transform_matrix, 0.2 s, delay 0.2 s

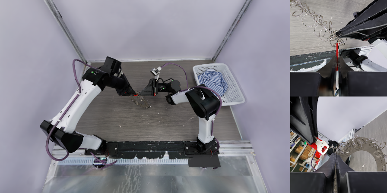R 279 53 214, -8 97 22, 59 23 -77, 2. L 252 92 261, 31 -47 -83, 30 -77 56, 4. Camera -112 15 856, 49 2 -87, 0 -100 -3
right matrix: 0.802 0.592 -0.081 0.279 -0.070 0.228 0.971 0.053 0.594 -0.773 0.224 0.214; gripper: 0.002
left matrix: 0.903 0.303 0.306 0.252 0.420 -0.774 -0.474 0.092 0.093 0.557 -0.826 0.261; gripper: 0.004

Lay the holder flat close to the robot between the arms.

right matrix: 0.665 0.743 -0.071 0.278 -0.119 0.200 0.973 0.052 0.737 -0.639 0.222 0.214; gripper: 0.000
left matrix: 0.847 0.431 0.311 0.249 0.531 -0.701 -0.476 0.092 0.012 0.569 -0.822 0.252; gripper: 0.000
